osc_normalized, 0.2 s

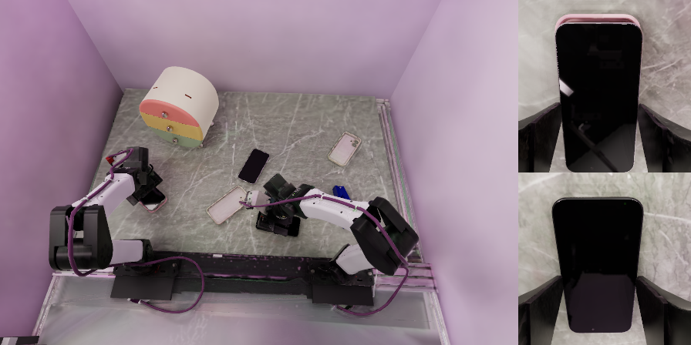R 159 -103 22, 6 37 -93, 99 -17 -1, 72. L 246 362 38, 33 40 -85, 78 -63 1, 72. Camera -162 -49 974, 47 1 -88, 4 -100 1

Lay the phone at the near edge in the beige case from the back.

[-0.003, 0.002, 0.000, 0.005, 0.000, 0.002, -0.27, -0.003, -0.003, -0.010, -0.004, 0.004, 0.000, -0.27]
